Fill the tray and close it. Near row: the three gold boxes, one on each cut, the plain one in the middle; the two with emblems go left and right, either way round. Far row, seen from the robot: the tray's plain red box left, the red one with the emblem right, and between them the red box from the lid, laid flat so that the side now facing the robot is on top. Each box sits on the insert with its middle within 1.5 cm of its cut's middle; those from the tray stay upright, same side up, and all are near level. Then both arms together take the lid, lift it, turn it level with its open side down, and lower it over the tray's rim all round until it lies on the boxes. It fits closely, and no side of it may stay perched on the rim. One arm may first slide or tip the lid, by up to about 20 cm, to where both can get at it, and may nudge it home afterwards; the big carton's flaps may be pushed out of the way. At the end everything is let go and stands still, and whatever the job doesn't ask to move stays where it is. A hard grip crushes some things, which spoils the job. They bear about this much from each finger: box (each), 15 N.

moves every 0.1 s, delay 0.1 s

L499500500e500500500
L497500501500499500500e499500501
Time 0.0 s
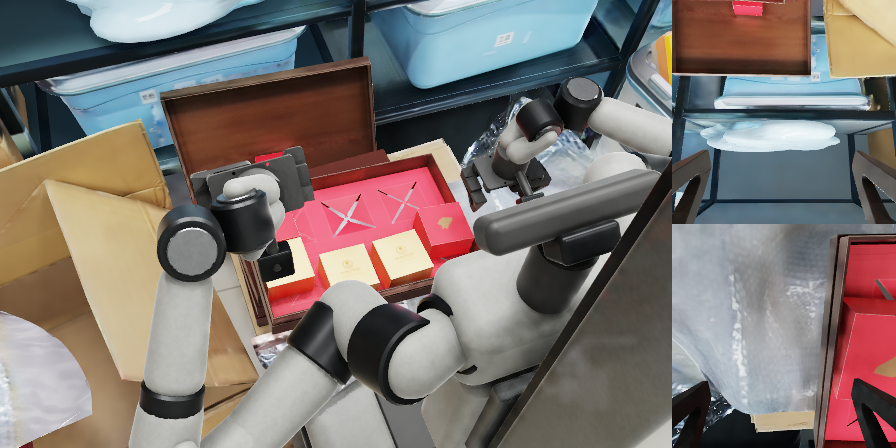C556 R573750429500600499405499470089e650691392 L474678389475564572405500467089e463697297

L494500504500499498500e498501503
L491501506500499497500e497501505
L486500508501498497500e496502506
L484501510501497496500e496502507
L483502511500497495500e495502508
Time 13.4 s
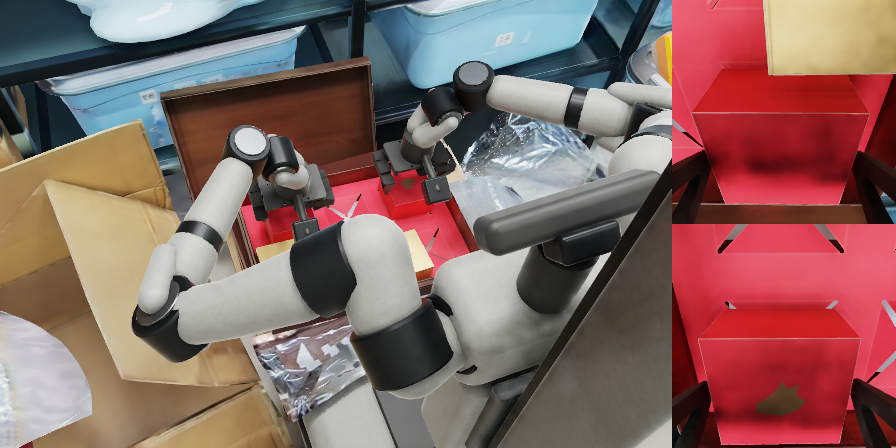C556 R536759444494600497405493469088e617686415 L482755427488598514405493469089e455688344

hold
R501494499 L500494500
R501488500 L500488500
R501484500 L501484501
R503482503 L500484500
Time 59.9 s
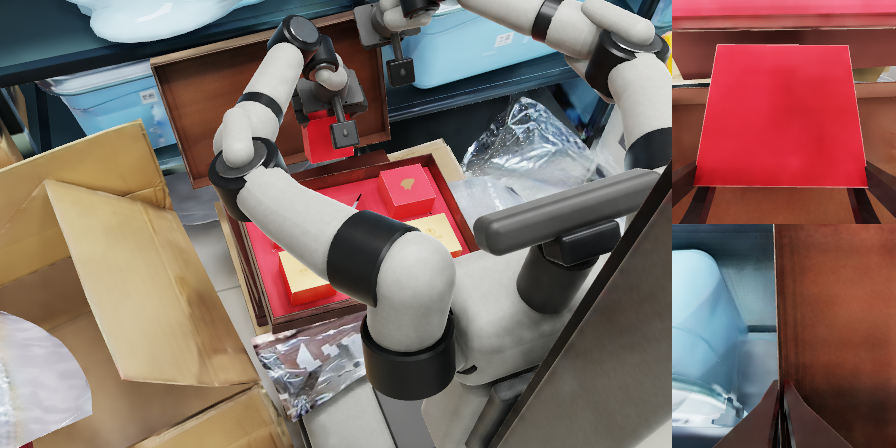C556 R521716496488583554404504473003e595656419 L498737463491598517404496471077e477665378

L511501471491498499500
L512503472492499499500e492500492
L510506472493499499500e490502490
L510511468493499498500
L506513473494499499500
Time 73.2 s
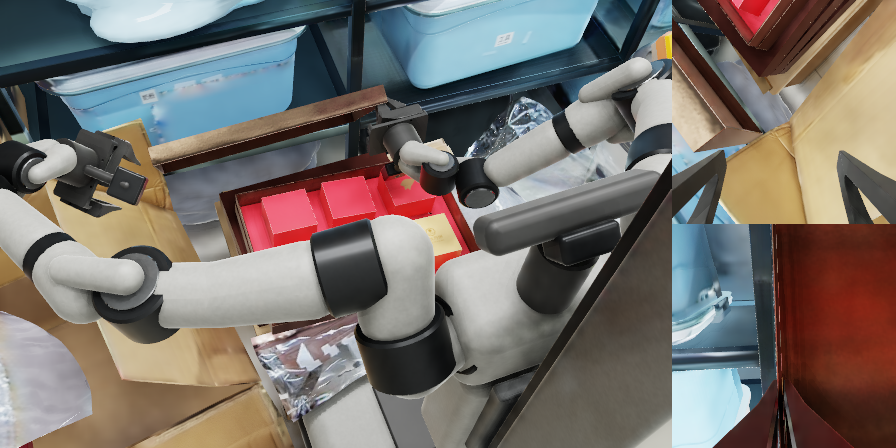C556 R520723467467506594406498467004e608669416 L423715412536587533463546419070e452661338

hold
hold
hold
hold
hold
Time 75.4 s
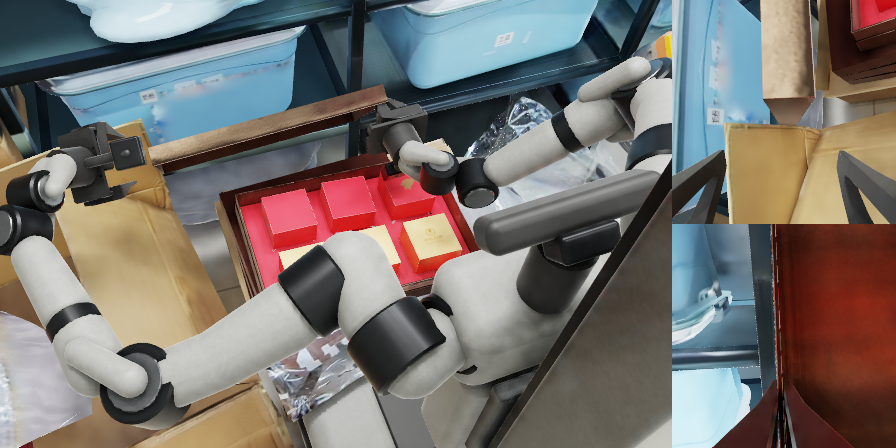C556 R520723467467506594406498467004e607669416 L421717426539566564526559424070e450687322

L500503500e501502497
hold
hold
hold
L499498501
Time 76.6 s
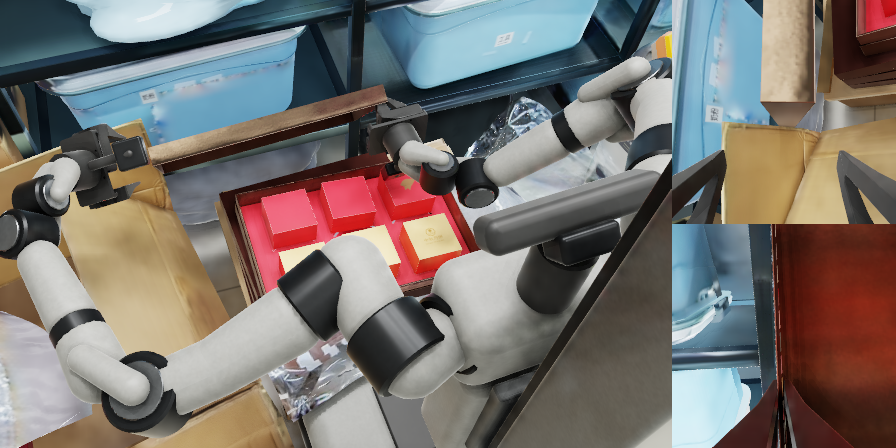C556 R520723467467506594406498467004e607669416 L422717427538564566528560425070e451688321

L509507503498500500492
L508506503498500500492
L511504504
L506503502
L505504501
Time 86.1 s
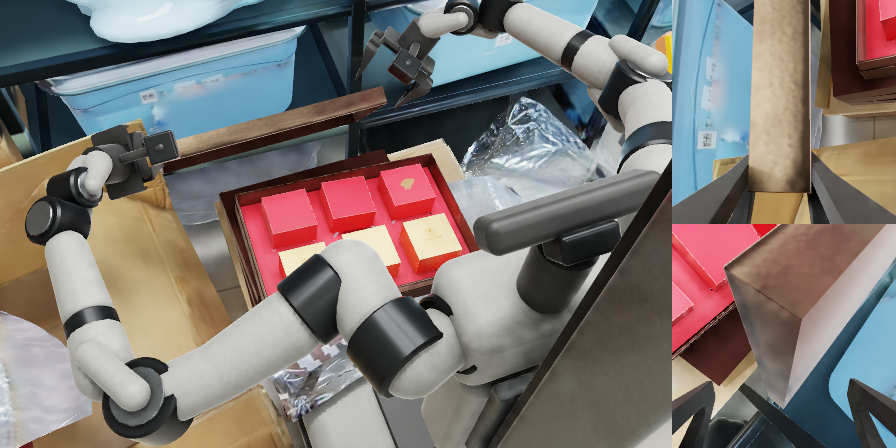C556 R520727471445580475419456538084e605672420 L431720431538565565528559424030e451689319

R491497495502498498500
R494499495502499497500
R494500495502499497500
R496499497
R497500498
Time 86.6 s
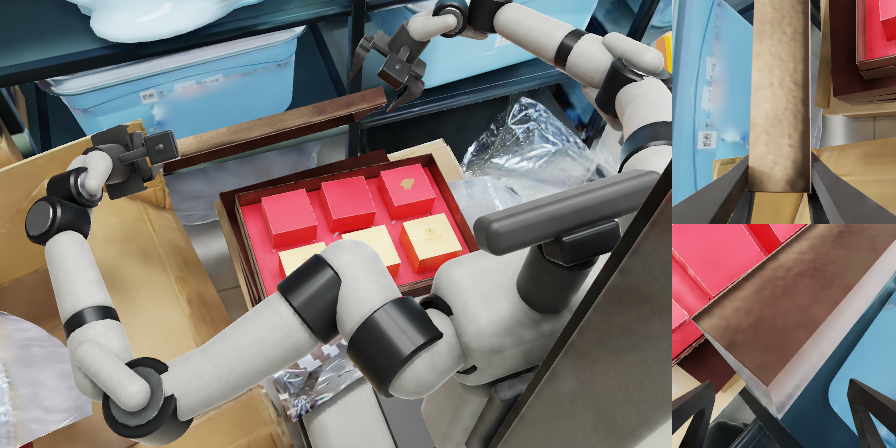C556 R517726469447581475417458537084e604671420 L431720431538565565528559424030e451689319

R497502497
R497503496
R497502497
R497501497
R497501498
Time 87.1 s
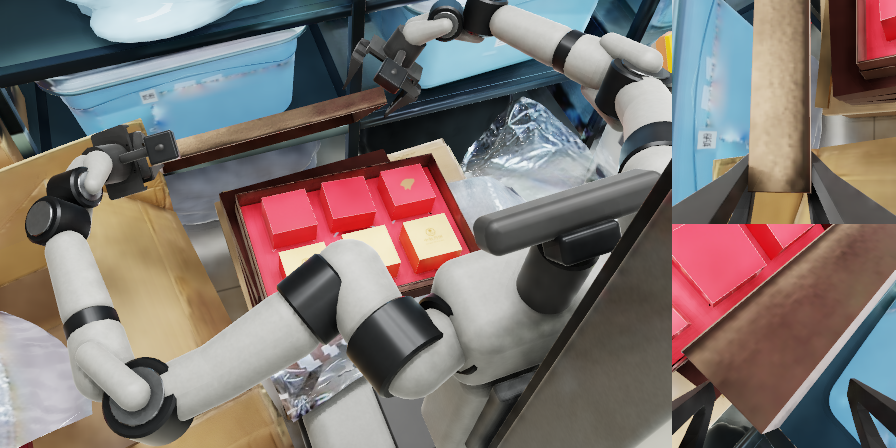C556 R515727467448582475417458536084e604671420 L431720431538565565528559424030e451689319

R497502497
R498502498
R498502497
R499501499
R500501500501500500460
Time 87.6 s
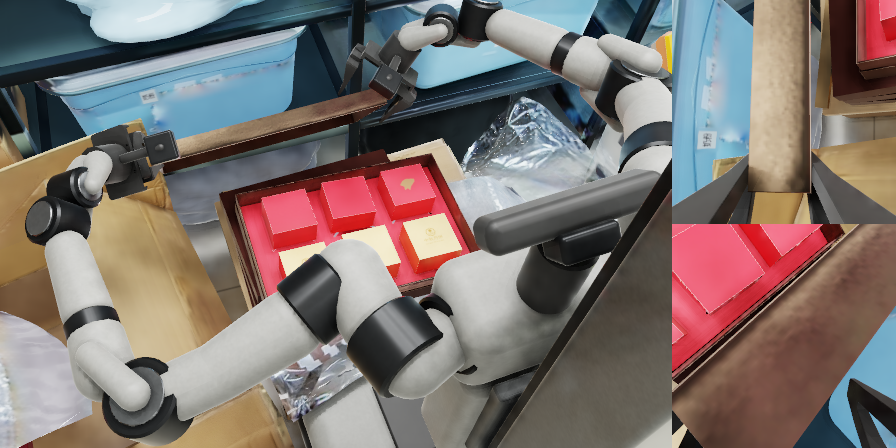C556 R513728464448582475417458536084e604671420 L431720431538565565528559424030e451689319

R501500501501500500460
R502500502501501500460
R501500501501500499460
R501500500501500499460
R501500500501500499460
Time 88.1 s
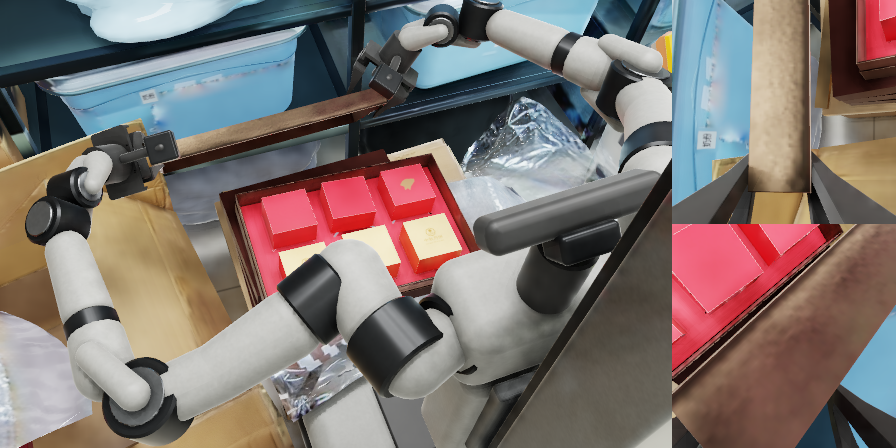C556 R513728465448581475417458536057e604671420 L431720431538565565528559424030e451689319

hold
hold
hold
hold
hold
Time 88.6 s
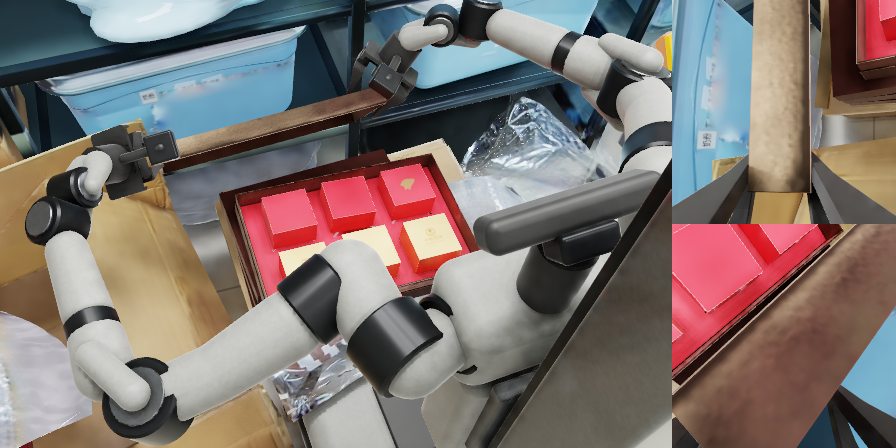C556 R513728465448582476417458536056e604670420 L431720431538565565528559424030e451689318

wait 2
R502496499501500501490 L503495498
R504491498502500501490 L505489497501500501490
R506488498502500502490 L506485497502500502490
R506487498502500501490 L506485498503500502490
R506490498502500501490 L506490497
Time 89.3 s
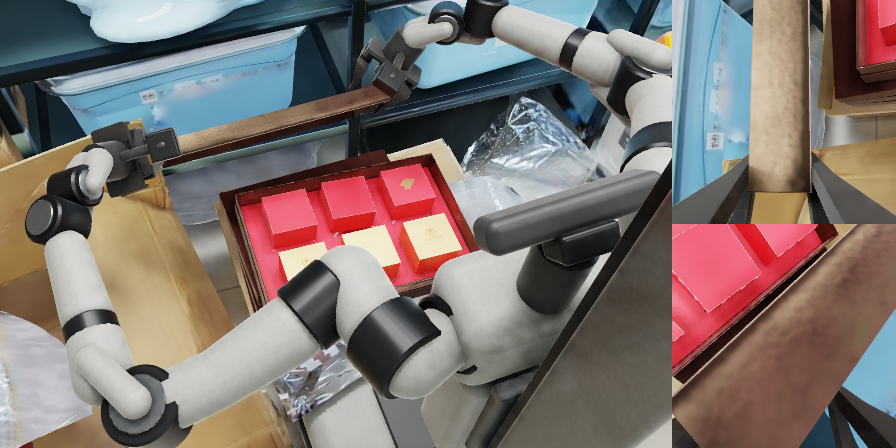C556 R514724464446581478418455535056e607668419 L432716430537565566527561425030e451689316

R508492497502500501490 L508491496502500501490
R509492496502500502490 L510490495503500502490
R511492495502500502490 L510490494503500501490
R511493494503500501490 L511492494503500501490
R508495496 L507494496
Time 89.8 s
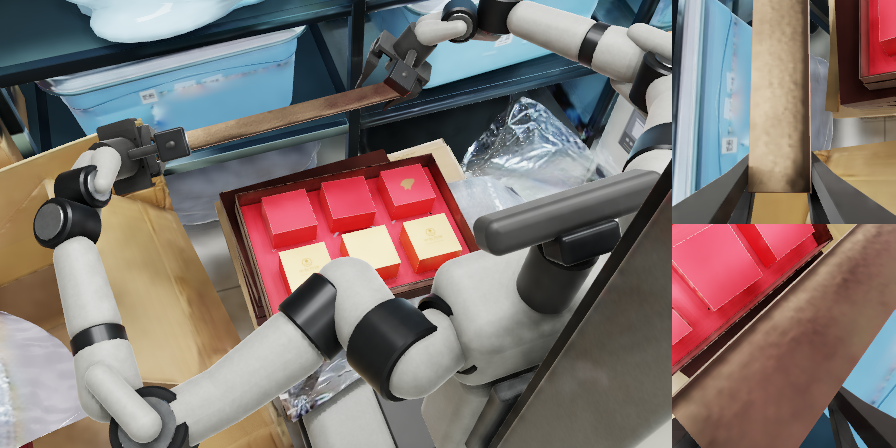C556 R518719462444581482419451533056e614664417 L437710427535563569524565428030e454694311

R508497496502500501490 L508496495503500501490
R510499494503500502490 L510496493503500502490
R512499493503500502490 L513496492504500502490
R512498493504500502490 L512497491504500501490
R509498495503500501490 L509497493504500501490
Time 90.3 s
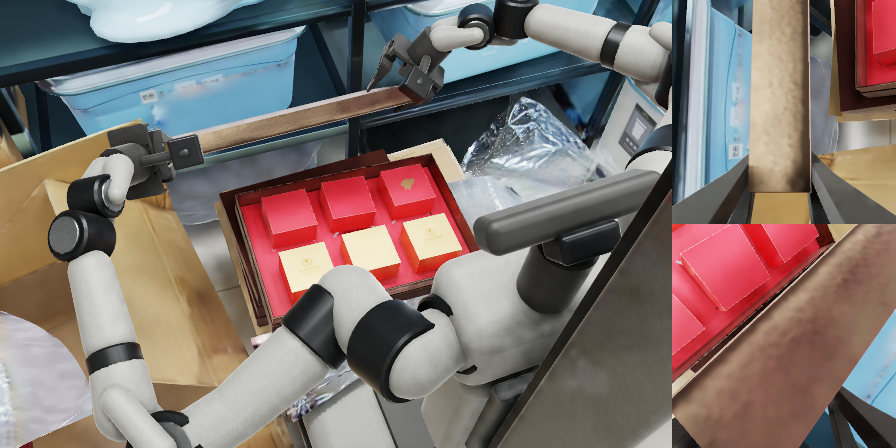C556 R523718459441580486421447530056e620661414 L442708424533560573522570432030e457700307

R509500494503500501490 L509499493503500501490
R510501492503500502490 L510499492503500501490
R511502491503500502490 L512500490504500502490
R511502491503500501490 L512501490504500501490
R511501491503500501490 L511500490504500501490
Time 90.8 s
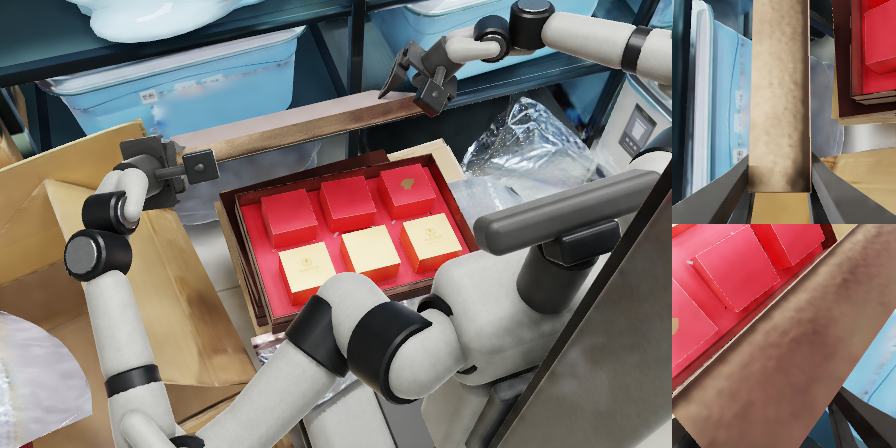C556 R527718455439579490422444528056e626658410 L446708420532558575520573435030e462706303

R511501491503500502490 L511499490504500501490
R511501492503500502490 L511498490504500502490
R509501494 L509500492503500501490
R508501493503500501490 L508501492503500501490
R509502492503500502490 L509501491504500501490
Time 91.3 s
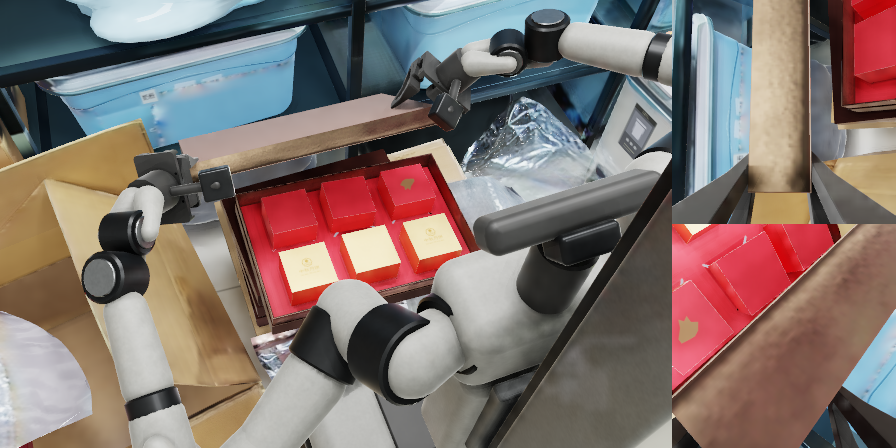C556 R532719451438578494424441525056e631655406 L451709415531555578519576438030e467712298

R511504492503500502490 L511502491504500501490
R510504492504500501490 L510503490504500501490
R510503491504500502490 L510502490504500502490
R510503492504500502490 L510503490504500501490
R511503492503500501490 L511502490505500501490
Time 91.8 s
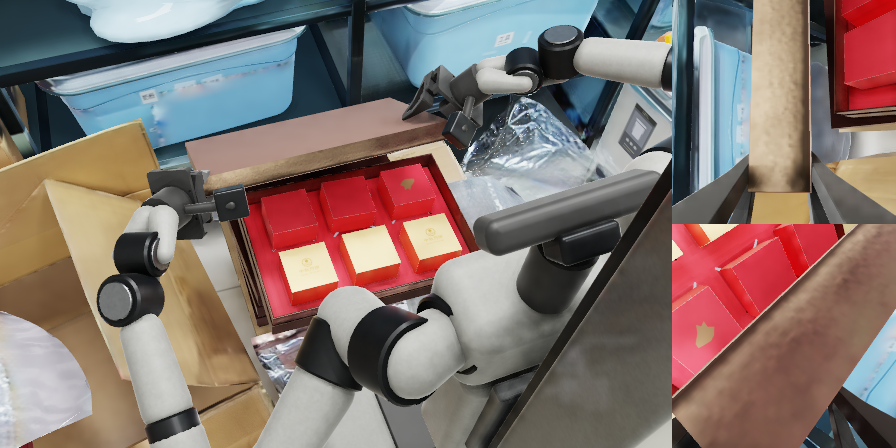C556 R537721446435576499426437522056e636653401 L456710410530551580516581443030e475717293

R510503492503500501490 L510503490504500501490
R510504492503500502490 L510503491504500501490
R509505492504500502490 L510503491505500502490
R509506492503500501490 L510505490504500501490
R509506491503500501490 L510505490504500501490
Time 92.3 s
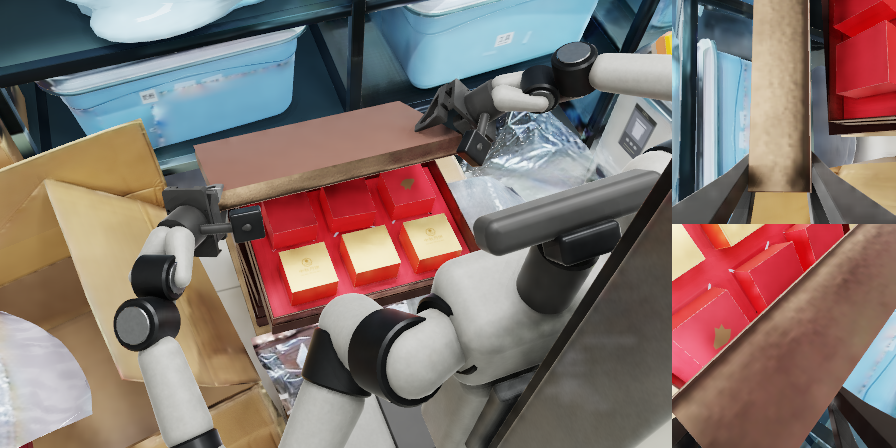C556 R542724441433574503427434518056e640651396 L461713405529547583514584447030e482721289

R510506492503500502490 L510504490504500501490e521514497
R510507492503501502490 L510505490504500501490e523515498
R510508491503501501490 L510505490504500501490
R511508491503501501490 L510506491504500501490
R508505496 L508504494
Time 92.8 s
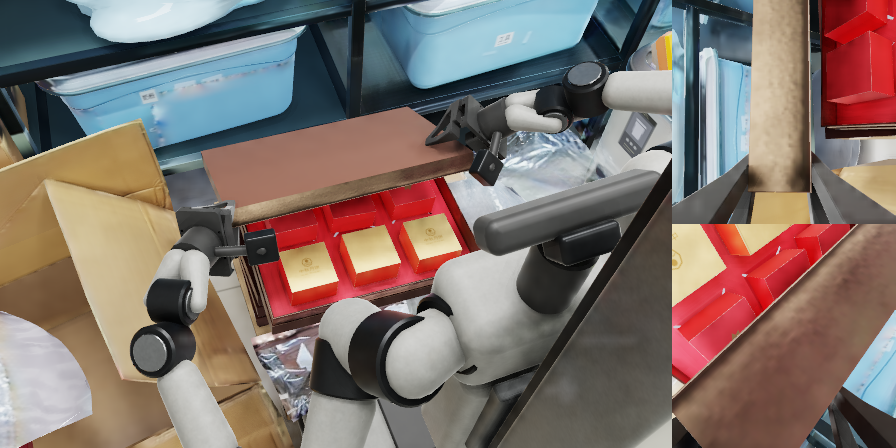C556 R546726437431572507429431515056e643650392 L465715401528544585511587452030e491725287

R506505496502500501490 L507503494503500501490e518512504
R507506494503500502490 L508504492504500501490e523515505
R511509492502501501490 L510506491504501501490
R511508492502501501490 L510506491503501501490
R510508493503501501490 L510506491504500501490e525511503
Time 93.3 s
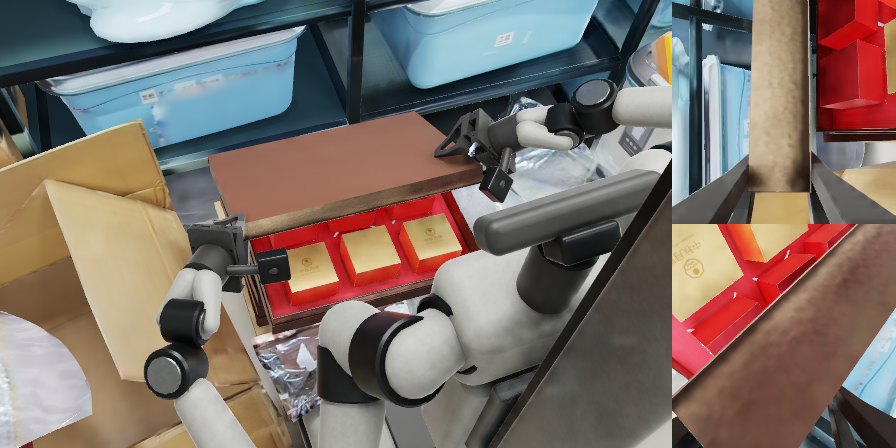C556 R549728433430570510431429512056e645649388 L469717396527540587509589456030e500730287

R511508493503501502490 L511506491504500501490e528514507
R511509493503501501490 L510506491504500501490
R509508495 L508504493504501501490
R508508495503501501490 L508507493504500500490e522509508
R509509495504501502490 L508508492505500501490e526512513
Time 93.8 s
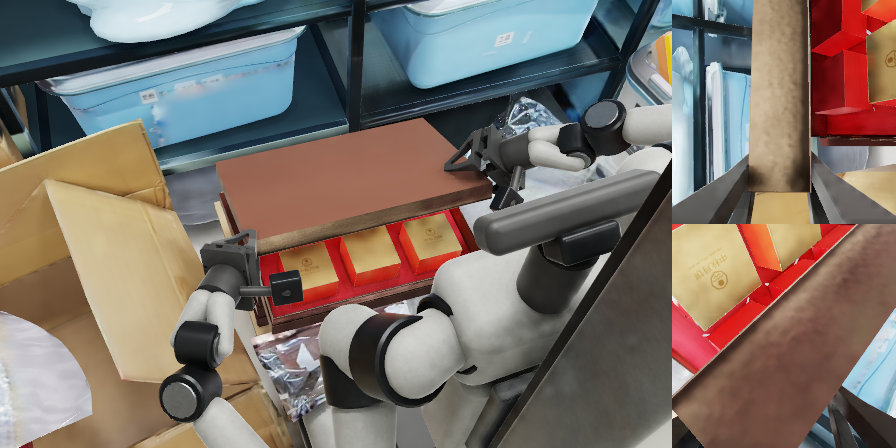C556 R553731429428568514432427508056e647649385 L472721392527536589507592461030e511733287

R509511493504501502490 L508508492505500501490
R508509494504501501490 L507507493505501501490
R507509494503501501490 L507508493504501501490e520508513
R505506498 L505504496503500500490e517509517
R504506499502501501490 L503504497503500501490
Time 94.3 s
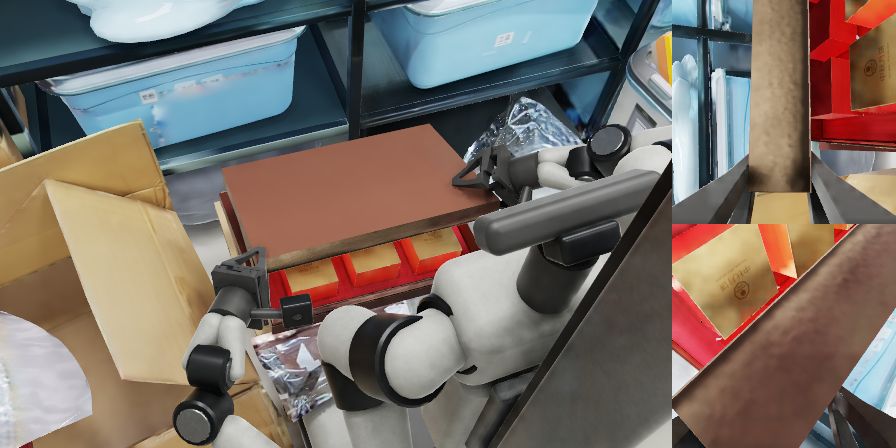C556 R556736424427566519434425504056e648649383 L476726387526531591505594466030e521737292

R504507499503501501490 L503504497504501501490
R505509498 L505506497504501501490
R505508499502501501490 L505505497504501500490e514507516
R505507499503501501490 L505505497503501500490e514507518
R505507500 L504503498503500501490
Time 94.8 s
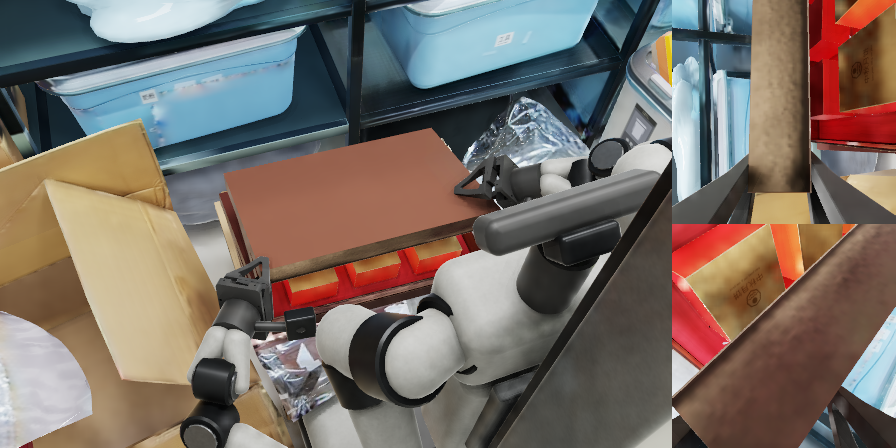C556 R557739422426563522435424501056e649650383 L477730385526528592503595470030e526739297

R504505501 L503502499503500501490
R504505501501501500490 L503502499
R504506501501501501490 L503502500503501500490
R504506501 L503502500503501500490e505504511
R503506501502501500490 L503502500503501500490e506504512
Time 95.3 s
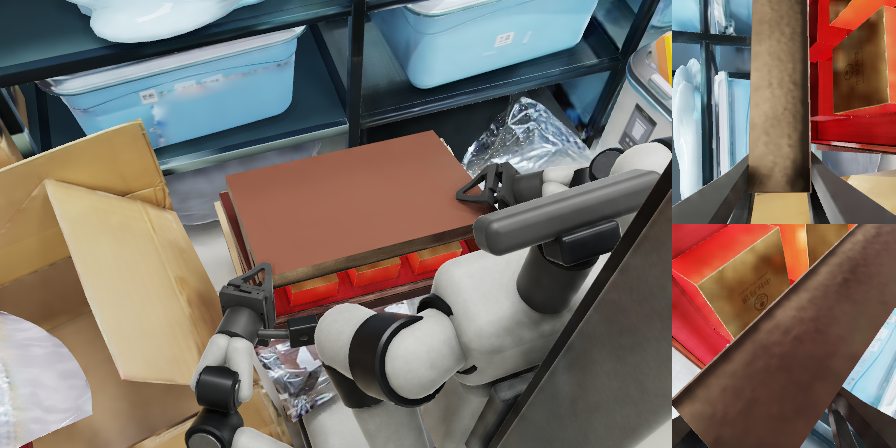C556 R557740422425562523436423499055e649651383 L477731384526525593503596473030e529740300

R503507501 L503501500
R503507502 L502502500502501501490
R503507501501501500490 L502503500503501501490
R503507501 L503503500503501501490
R504507502502501500490 L503502500
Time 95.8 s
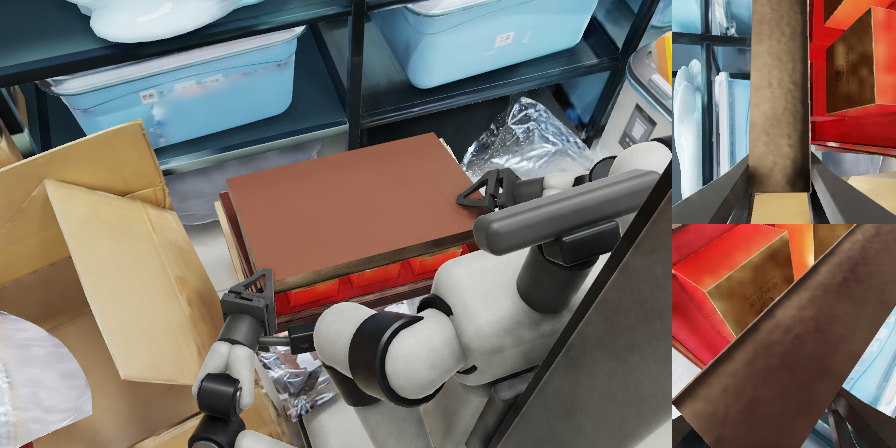C556 R558742421425561525437423498055e649652383 L477733383526524594502597475030e530741302

R503507502 L503502500503501501490
R503508502502501500490 L503502501503501501490
R503506503 L503501501
R503505504 L503498502
R503503504 L503498502
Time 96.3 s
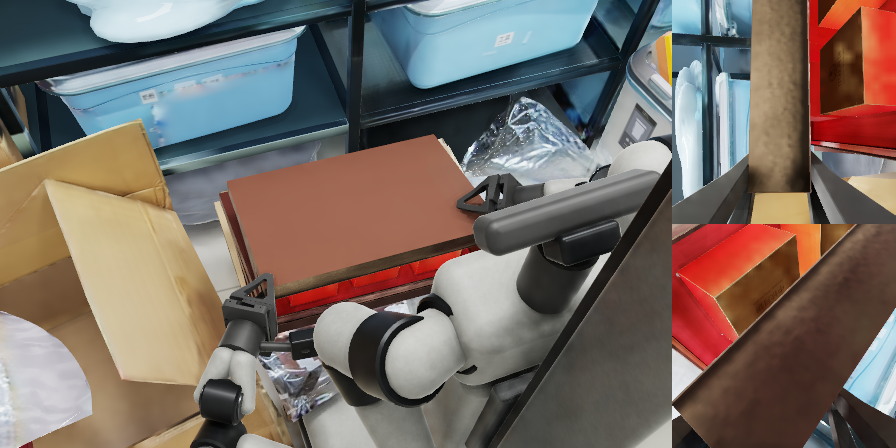C556 R558744420424560526437422497055e649653384 L478735382526522594502597477030e531741303

R503503504 L503497502
R503503504 L503497502
R503503504 L503497502
R503503503 L503497502
R502502502 L502497502
R502501502 L501497501
R502501502 L501497501
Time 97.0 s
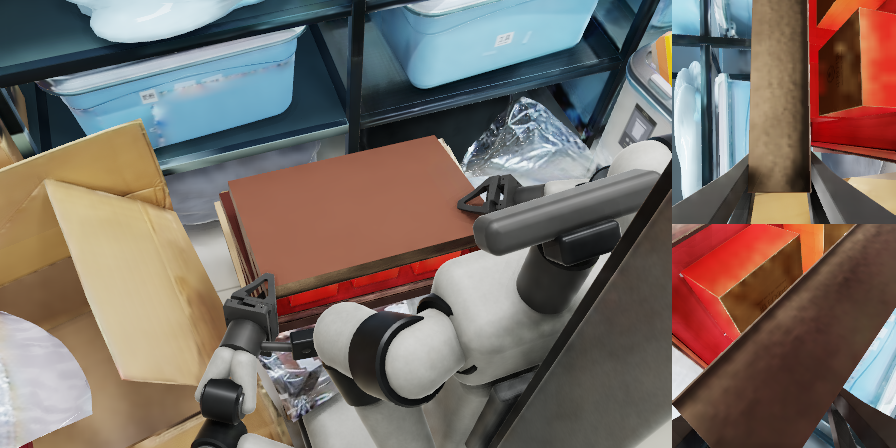C556 R558744421424560527437422497055e648654384 L478735383526522594501597477030e531741304

R502501502 L501497501
R501501502 L501497501
R501501502 L501498501
R501501501 L501498501
L501498500
L501498500
L501498500
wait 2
R499502505 L499501505
R498504510 L497504510502500500490
R498504508501500500490 L497504508
R498507501 L497508503
R499510498 L497511501
R499511498 L497513501
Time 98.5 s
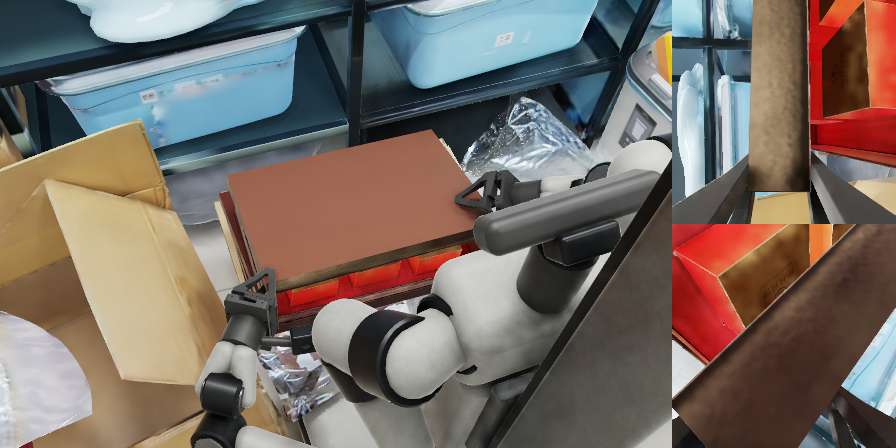C556 R558746424425560528437422496055e648655386 L478737386527520594500598479030e531742307

R498507498 L497508500
R502503497 L501505499
R505500496 L504503498
R506501495 L506503497
R504503495 L504505497
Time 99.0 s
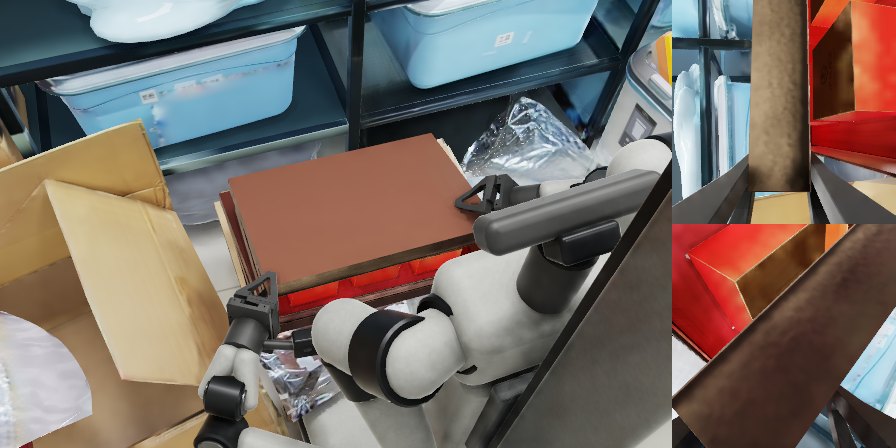C556 R558749424425560528437423495055e647657388 L479739386526520594500598479030e531743308

R502505495 L501506498
R500506495 L499507499
R500507495 L499507499
R500506496499499502490e503509500 L498506499499499500490
R500506496e504509500 L498505499
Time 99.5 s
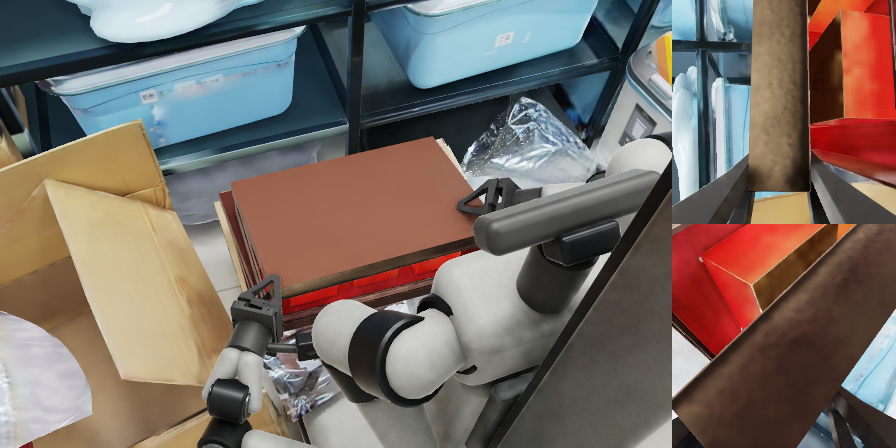C556 R559751424425559528437422495055e647658388 L480741385527521594499598479030e532742308

R499506493 L498505499
R499505494 L498506499
R499504495499499502490 L497505500500499500490
R499505495 L497505500
R498505496 L497505500
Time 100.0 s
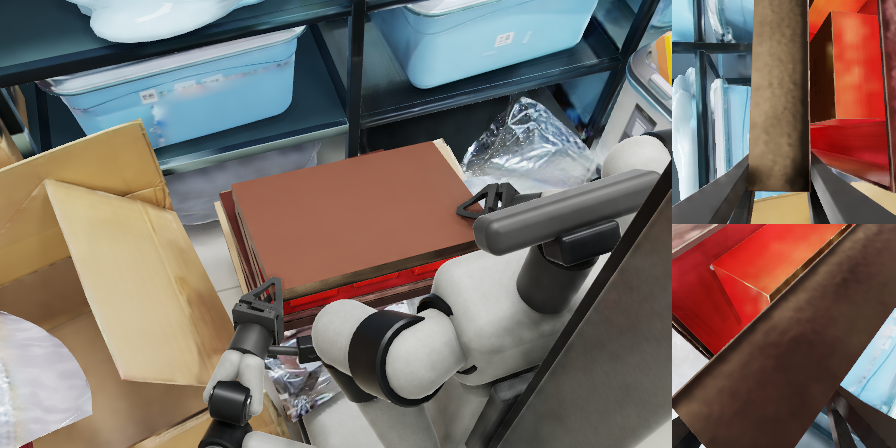C556 R559754424424558528438421496055e648661389 L480742385526521594498598479030e533743308

R497504496 L497506500
R499504497 L497505500499499500490
R499503496 L497504500
R499502496 L498504500
R499501496 L498504499
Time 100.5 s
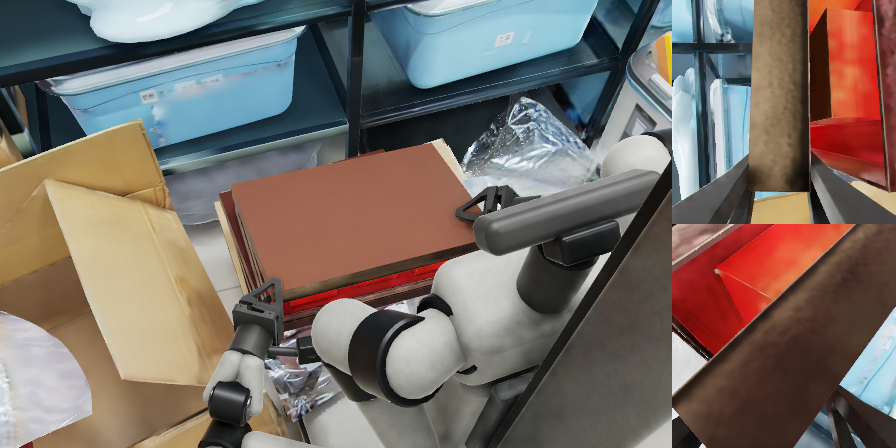C556 R559755424423558528439421496055e648663390 L480743385526521594497598480030e532743309

R499501496 L498504499
R499501496 L497504499
R499501497 L498503499
R499500497 L498503500
R499500498 L498503500
L498503500
L499502500
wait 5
R499498498 L498501499
R499497496 L497501499500501499490
R498495495500501500490 L497500499
R498494495 L497498499500501498490
R499495497 L498498499
R498496497500501499490 L498499499
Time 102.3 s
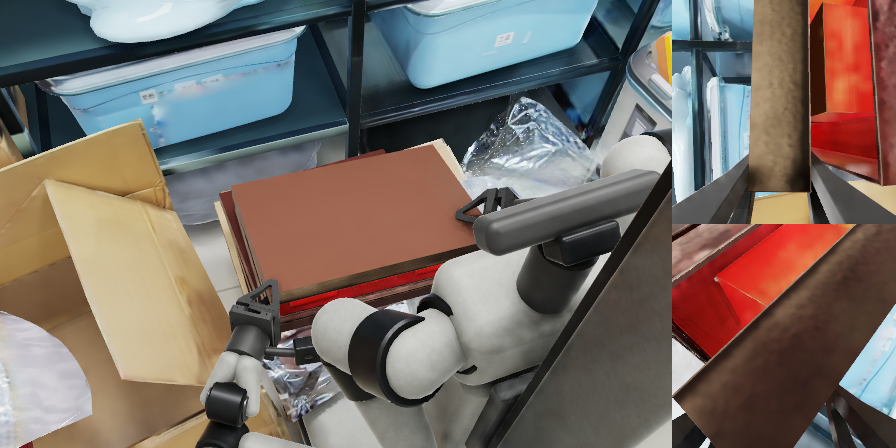C556 R559755422424558528439421496055e648662389 L479744385527521594498598479030e531743308

R497496496500502498490 L497500498501501498490
R497495496 L497499498
R498496498 L498498499
R499497499 L499498499
R499498499 L500498499
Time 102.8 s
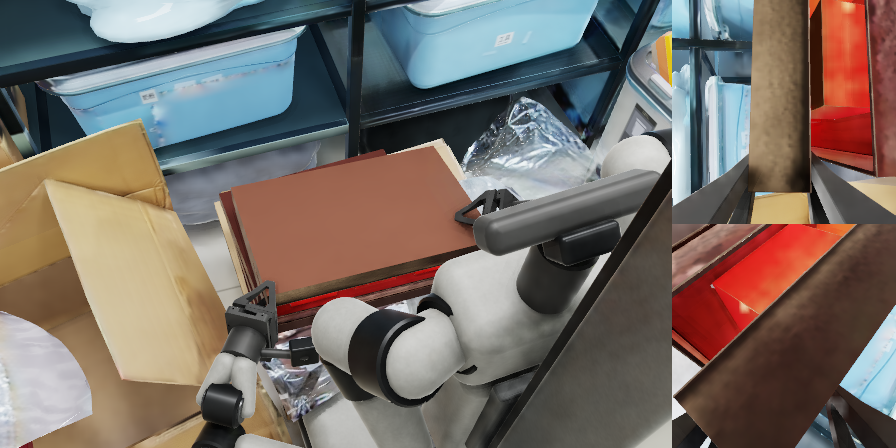C556 R559754421425559529437422497055e648661388 L477744384528521594500598478030e530743308

R499498500 L500497499
R499498500 L500498499
R499498500 L500498500
R499498500 L500498500
L500498500
hold
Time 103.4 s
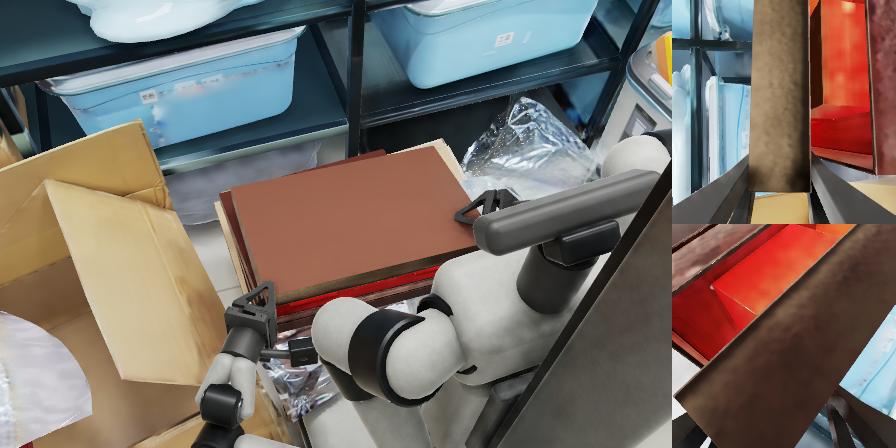C556 R558753421425559529437422497054e648661388 L477744384528521594500598478030e529743307

hold
hold
R498498500500500500514
R498497500500500500508
R501495502500500500507
R505492506
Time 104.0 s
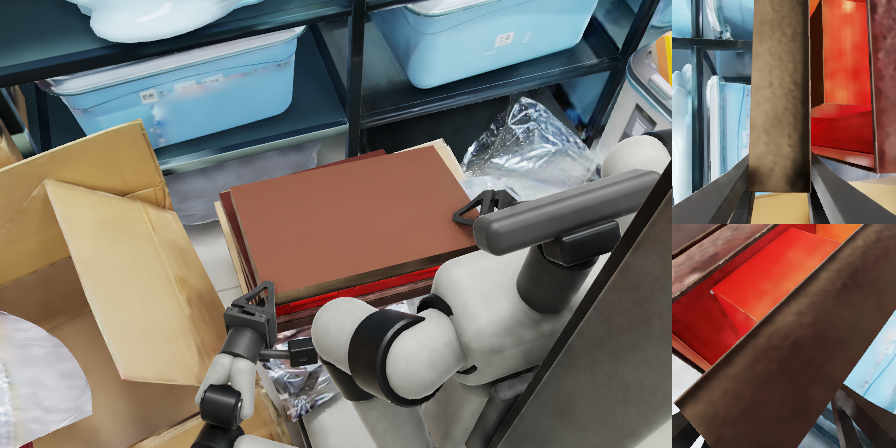C556 R558753420426561528436423497061e649660387 L477744384528520594500598479030e529743307

R509489508
R510487510
R508487509
R504486512501499502492 L501501500
R501484515501498501492 L501502499501500500490
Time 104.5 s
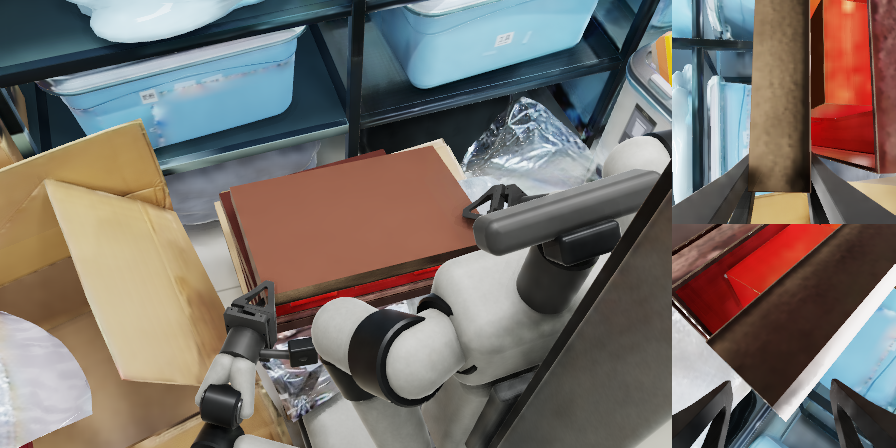C556 R562751421427563527435424499058e649657385 L477744384528520594500598479030e529743307

R501483519501498500487 L500504499
R502486516501499499491 L500504499502500500490
R499491516501499498485 L500504500
R495493516500498498487 L500504500e498500497
R492493518501497498493 L500504500501500500490e498499497
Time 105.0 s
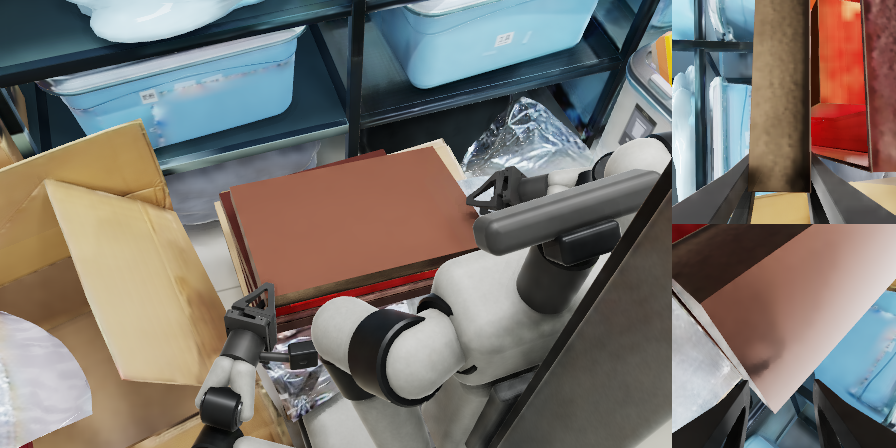C556 R562746426428565524433426497036e649654385 L477745384528518594499598481030e529743308

R489492517501497499500 L500505498
R488492515500497499500 L501507498500500500490
R488493516500497499500 L500507498
R489493517500497498500 L500507497
R492494512 L500506497
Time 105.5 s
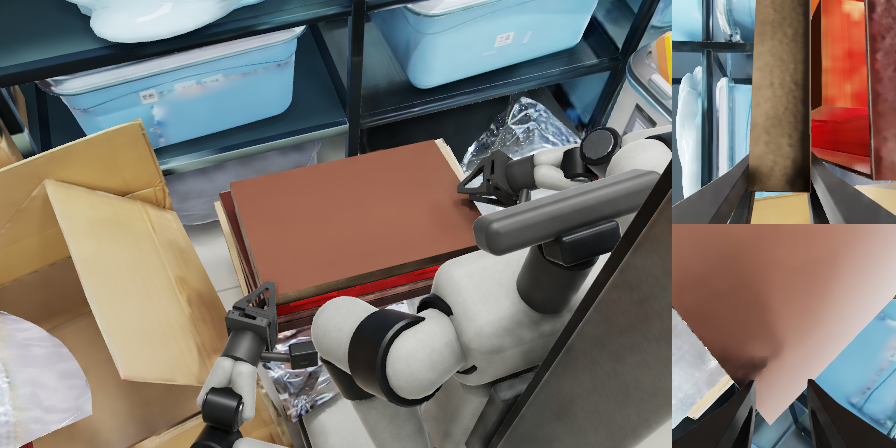C556 R558745431430569518429430495032e647655389 L477745385528515595500599485030e528743307

R491493512500498500492 L500506497499500501490
R490495513500498499492 L499507497
R487493517501497499491 L500506497500500501490
R486493514500497499500 L500505497
R486494515500497499500 L501505497
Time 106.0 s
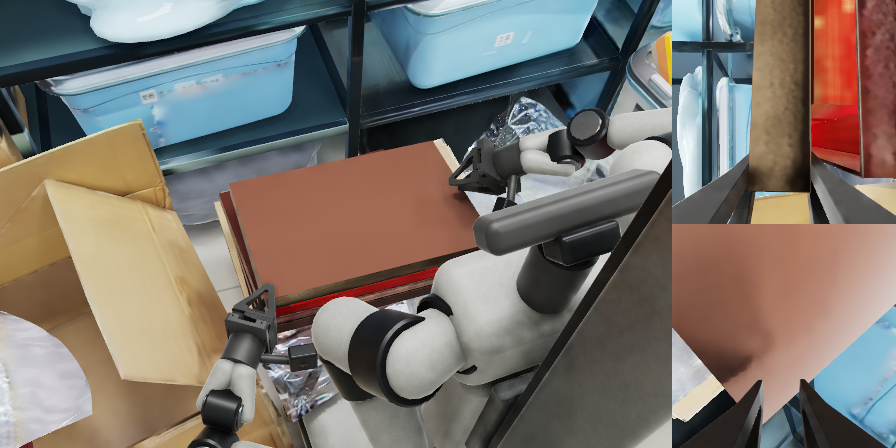C556 R554745436433573514426433492021e645657393 L477746384528514595499599486030e528743306

R486494515500497499500 L500506497
R488493514500498500500 L500505498
R487494512500498500495 L500504498499500500514
R486496512499497499495 L500503498499500500508
R484496513499497499500e493511512 L500503498499500500507
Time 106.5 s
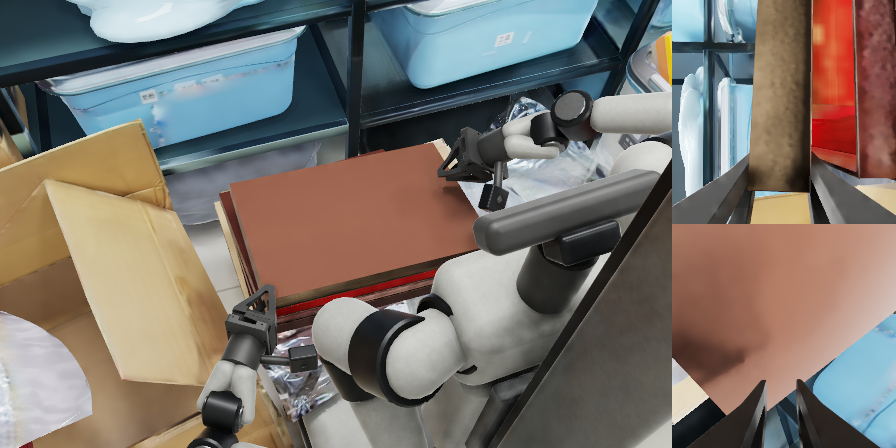C556 R549745440436576509423437490017e641660398 L477746384528512595499599488034e527742305

R484495514500498499500e493511511 L500506498
R484498510499498500500 L500505498e499497490
R486502507498497499500 L500504499e499497489
R484499511499498500500 L500502499
R488496509
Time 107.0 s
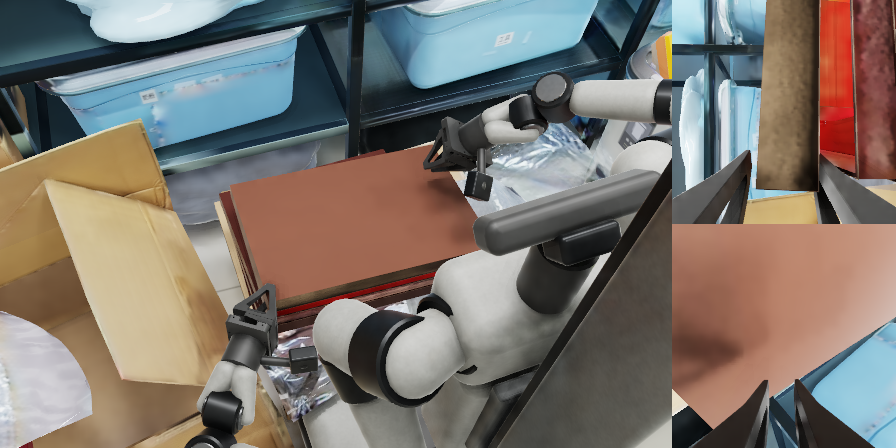C556 R542745445440580505421441486016e636664404 L478746384529513595498599487038e527742303

R488497508499499500495 L499500499
R487498509499498499495 L498499497
R483497511500498500500 L498500496
R482498509499498501500 L498500496e497496488
R483498510499498500500 L498500497e496496487
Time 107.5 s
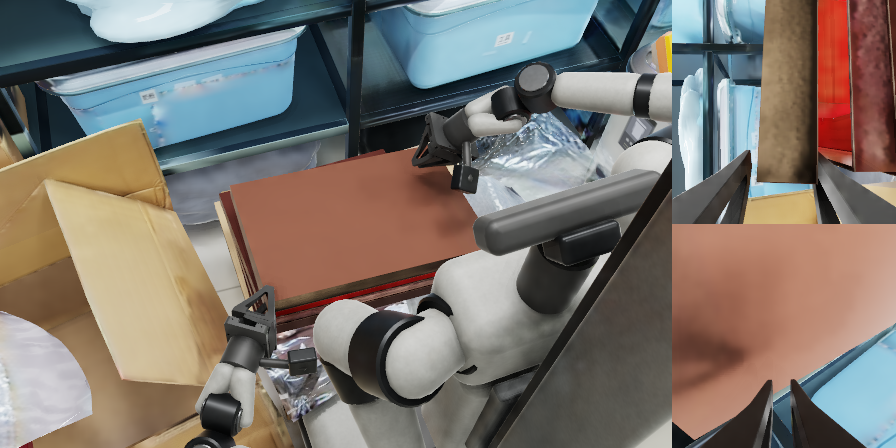C556 R537746448443582502419443484011e631667408 L477746383529512595499599487038e526741302

R483497510499498500500 L499500496
R482498509499498500500 L499499497
R485497508 L499499497
R486497508499498501500 L498499496
R485497509499498500500 L497498494
